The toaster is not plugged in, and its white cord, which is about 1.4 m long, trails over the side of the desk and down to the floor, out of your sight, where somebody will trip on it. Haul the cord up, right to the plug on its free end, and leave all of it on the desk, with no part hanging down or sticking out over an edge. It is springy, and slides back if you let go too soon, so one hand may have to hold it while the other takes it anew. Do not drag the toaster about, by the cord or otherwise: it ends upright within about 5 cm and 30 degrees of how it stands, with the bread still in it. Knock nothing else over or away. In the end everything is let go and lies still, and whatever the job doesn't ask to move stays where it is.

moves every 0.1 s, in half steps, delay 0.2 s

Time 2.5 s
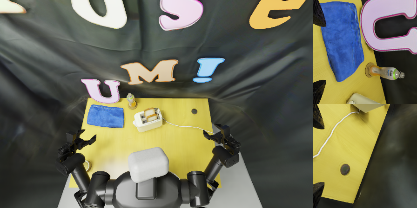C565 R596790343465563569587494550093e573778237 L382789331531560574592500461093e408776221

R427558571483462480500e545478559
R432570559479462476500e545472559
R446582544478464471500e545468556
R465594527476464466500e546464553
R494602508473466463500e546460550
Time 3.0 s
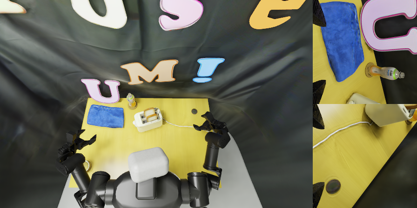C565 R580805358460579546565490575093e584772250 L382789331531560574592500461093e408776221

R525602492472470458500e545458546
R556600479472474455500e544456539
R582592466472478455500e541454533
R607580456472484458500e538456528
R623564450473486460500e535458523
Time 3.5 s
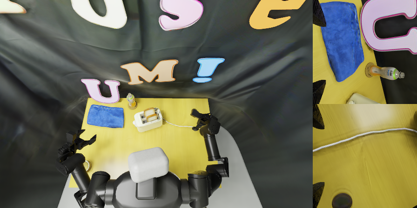C565 R588831356484597516540491591093e594762260 L382789331531560574592500461093e408776221

R627548449476490460500e530462516
R621532451480494464500e526466512
R604520455482494473500e521472509
R582512466487496482500e515478505
R551504480492498488500e510488502
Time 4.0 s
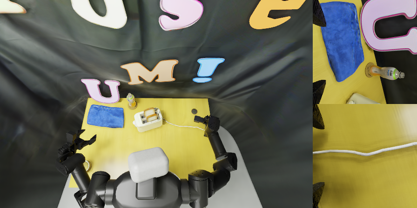C565 R618842343515599496531499595093e601753264 L382789331531560574592500461093e408776221

R519500492498500494500e503496500
hold
hold
hold
hold
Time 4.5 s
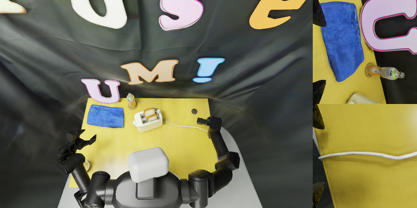C565 R624842341520598494530500595093e603751265 L382789331531560574592500461093e408776221

R502500496500500500460 L500500500500500500467
R502500493500500500460 L500500500500500500467
R502504496500500500460 L500500500500500500472
R500508500500500500468 L500500500500500500487
R498510501500500500483 Le488494489
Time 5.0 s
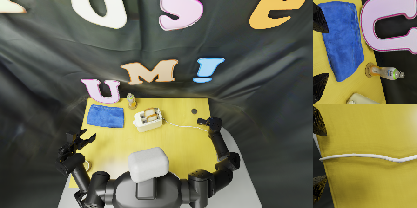C565 R624843340520598494530500595057e603751264 L382789331531560574592500461062e408776221

R498510501500500500491 Le487492488
R498510501
R500510500
R498510501
R498510501
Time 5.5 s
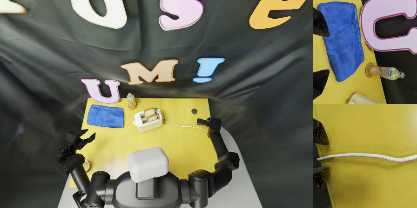C565 R624845340520598494530500595040e603752265 L382789331531560574592500461060e407775220

R497512500
R500500500
R500500500
hold
hold
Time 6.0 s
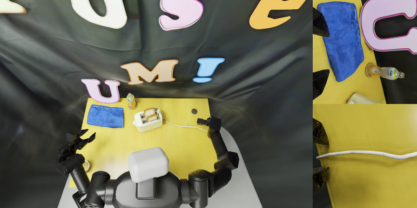C565 R625845341520598494530500595041e602752265 L382789331531560574592500461060e407775219

R499498498500500500460
R499494498500500500460
R499494498500500500469
R500496500500502500488
hold
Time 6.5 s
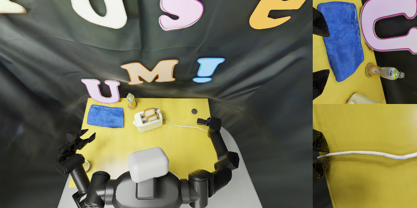C565 R625844341521598494530500595004e602751265 L382789331531560574592500461060e407775219

hold
hold
hold
hold
hold
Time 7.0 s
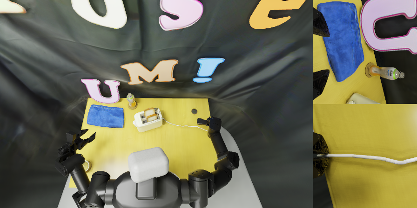C565 R625844341521598494531500595004e603751264 L382789331531560574592500461060e407775219

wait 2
R485488486
R471474475
R449456459
R435444445
R427440439
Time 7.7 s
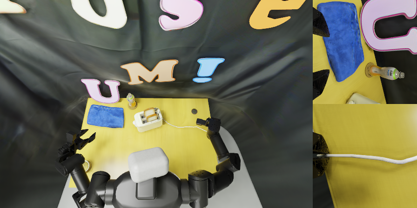C565 R620839336521598493533500595004e606750260 L382789331531560574592500461060e407775219

R425440438
R425440438
R427440439
R425440438e529452491
R425440438e527448503
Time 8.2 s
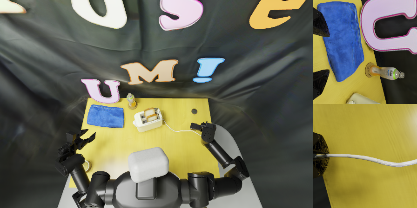C565 R603822321521598494533499594004e613743251 L382789331531560574592500461060e407775219

R427438436498494501497
R425438440
R425440438
R434436441500490506497
R459456459500492506497e510450518
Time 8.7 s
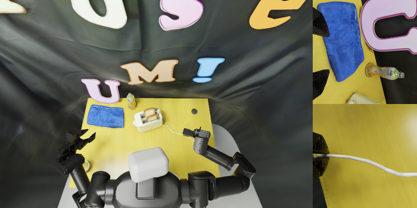C565 R585808306519598494532500595004e618733253 L382789331531560574592500461060e407775219

R485482486
hold
R499500496
R499500496
R499500496
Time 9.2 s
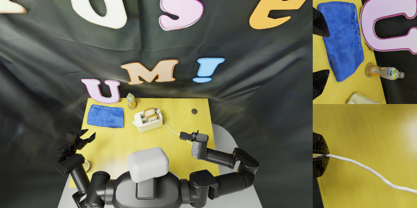C565 R580802301517598495529500596004e619725258 L382789331531560574592500461060e407775219

hold
hold
hold
hold
R496504501e498504501
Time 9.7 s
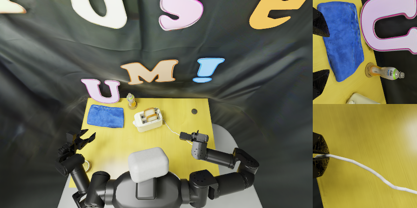C565 R580802301517598494529501596004e619725258 L382789331531560574592500461060e407775219

R480512504501494502497e494516505
R458522510502488506497e487530509
R437532509503484510497e482546507
R417540511506482516497e475562505
R398546504507482520497e467574499
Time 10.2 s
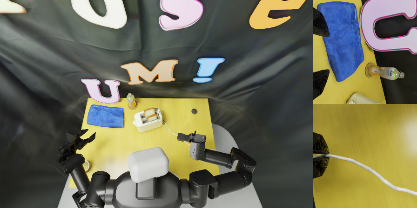C565 R572806302514599497522500598004e616732258 L382789331531560574592500461060e407775219

R382546498507484523497e460586490
R372546492508486528496e449596475
R369544486508492530497e445598455
R374538479507500533497e438596437
R385532477507508533496e432590418
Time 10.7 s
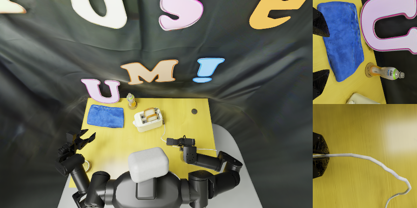C565 R543817302492600506509495599004e606751253 L382789331531560574592500461060e407775219

R404528474505516530497e427580402
R425526474504522526496e422568391
R452528472501528520497e421550381
R480532467497532515497e423532376
R501538462495534510497e425514379
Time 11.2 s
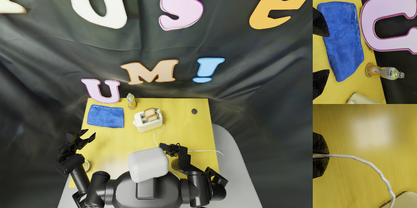C565 R520823298470594516524491597004e589769231 L382789331531560574592500461060e407775219

R520540459493536504497e429500387
R532540454492532499497e435490400
R540538455492528497497e446482412
R542534456492524494496e456480430
R534526463493518495497e466482448
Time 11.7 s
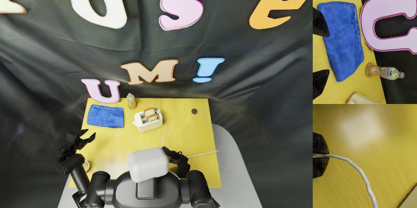C565 R524831289472594520550496587004e573771206 L382789331531560574592500461060e407775219

R520518475495510497497e480488470
R512508490e491496489
R504504499
hold
hold
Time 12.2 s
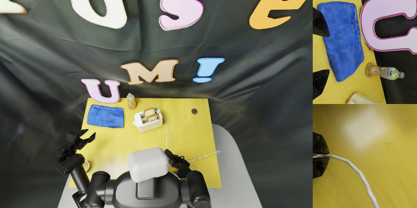C565 R528835284476595519557498582004e567769197 L382789331531560574592500461060e407775219

hold
hold
hold
hold
hold
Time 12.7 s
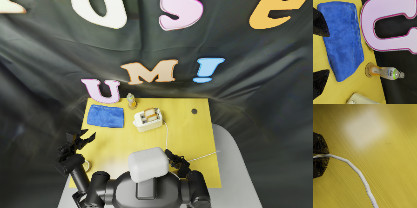C565 R529835284476595519557498582004e567769197 L382789331531560574592500461060e407775219

hold
hold
hold
hold
hold
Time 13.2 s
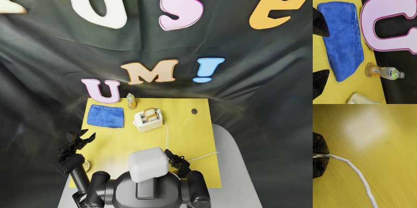C565 R529835284476595519557498582004e567769197 L382789331531560574592500461060e407775219

hold
hold
hold
hold
hold
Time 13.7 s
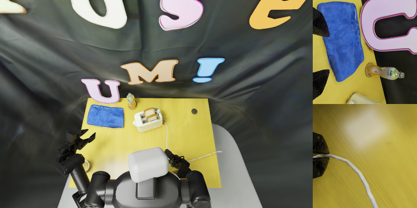C565 R529835284476595519557498582004e567769197 L382789331531560574592500461060e407775219

hold
hold
hold
hold
hold
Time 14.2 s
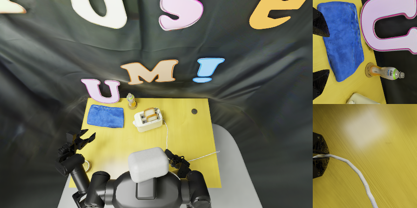C565 R529835284476595519557498582004e567769197 L382789331531560574592500461060e407775219

hold
hold
hold
hold
hold
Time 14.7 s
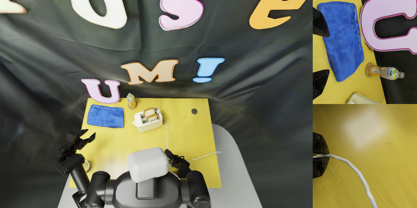C565 R529835284476595519557498582004e567769197 L382789331531560574592500461060e407775219

hold
hold
hold
hold
hold
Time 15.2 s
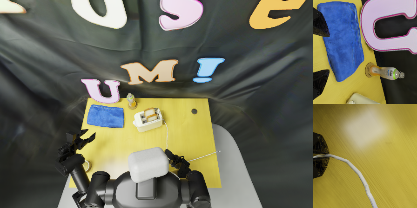C565 R529835284476595519557498582004e567769197 L382789331531560574592500461060e407775219

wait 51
L510504502500502500500e499500498
L539514511500510500500e498498494
L582528519500520500500e495494485
L625542519499528498500e493492477
L664556510498534494500e491488471
L699564492497538490500e491486465
L725568465496538483500e493484461
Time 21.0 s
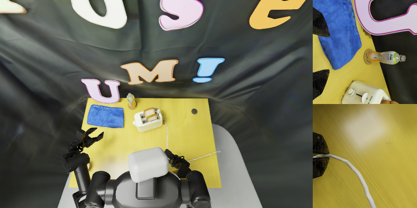C565 R529835284476595519557498582004e567769197 L405796335544558568584499446060e405773215

L743562436492538475500e492480457
L748556405488534471500e492478457
L739540382484528466500e491476455
L722524362480522462500e493474456
L692508359477516464500e493474458
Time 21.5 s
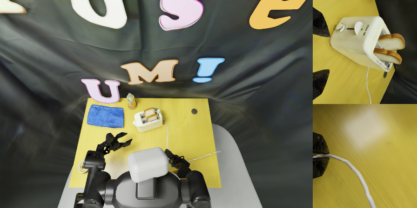C565 R529835284476595519557498582004e567769197 L463809319573549548564478426060e403769206

L662496363475512468500e493476464
L627488381477508473500e494478471
L591486406480504480500e495482478
L553490442487502488500e497488487
L523494475495502494500e500496494
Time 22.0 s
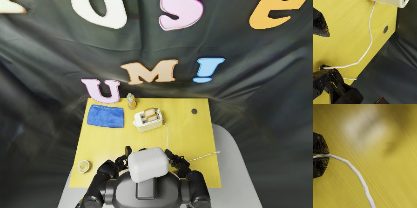C565 R529835284476595519557498582004e567769197 L500809290587536534549449429060e402764198

L505498496
hold
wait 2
L524518516500498500500e522520510
L585548543499496498500e569560544
L649558557e605584576
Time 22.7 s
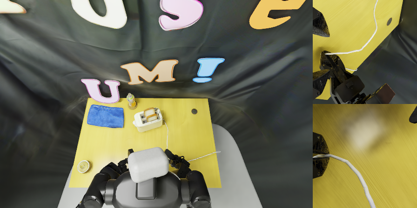C565 R529835284476595519557498582004e567769197 L504809288588535533547447430060e405765199

L649534541502504499500e592568576
L584506515502506499500e546532542
L524498503
hold
hold
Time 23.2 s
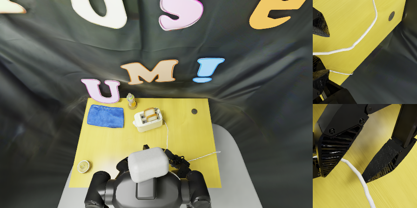C565 R529835284476595519557498582004e567769197 L527817296588534533547447430060e419776209

hold
L500500500500500500460
L500500500500500500460
L500500500500500500460
L500500500500500500467
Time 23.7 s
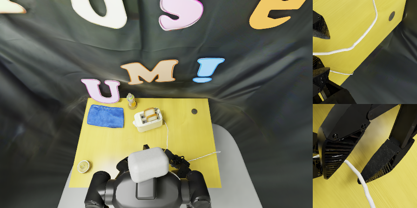C565 R529835284476595519557498582004e567769197 L527817296588534533547447430033e419776209

L500500500500500500478
L500500500500500500490
hold
hold
hold
